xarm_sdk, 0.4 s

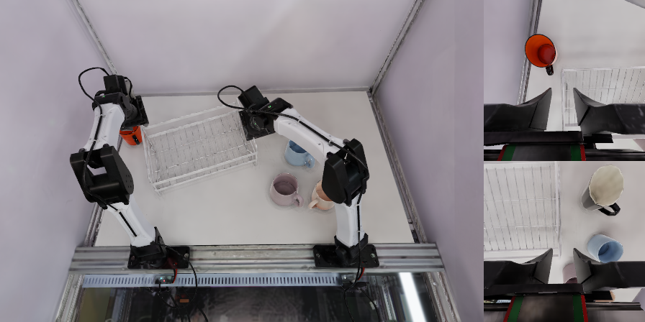R 395 -26 171, 55 15 -82, 31 -95 3, 46. L 446 410 175, 54 17 -83, 30 -95 0, 47. Camera -180 -4 953, 51 3 -86, 0 -100 -4
right.set_servo_cartesian([394.9, -26.4, 171.2, 177.9, -34.5, 19.1])
right.set_gripper_position(447)
left.set_servo_cartesian([446.4, 410.0, 174.5, -180.0, -34.1, 17.3])
left.set_gripper_position(449)

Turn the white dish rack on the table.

right.set_servo_cartesian([395.2, -18.3, 174.1, 179.1, -34.8, 18.4])
right.set_gripper_position(445)
left.set_gripper_position(444)
